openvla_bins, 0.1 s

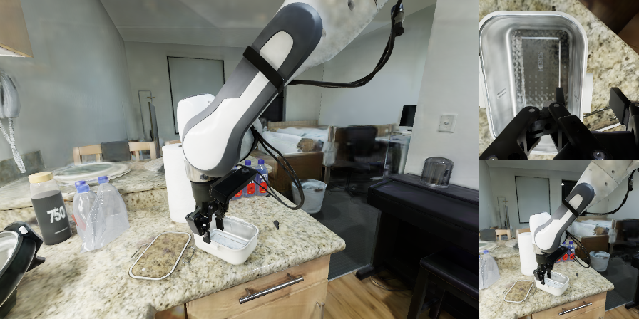R -69 195 501, 7 94 33, -52 31 -79, 52. Camera 401, -2 -97 -24

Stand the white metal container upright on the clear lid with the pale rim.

127 133 130 127 129 128 148
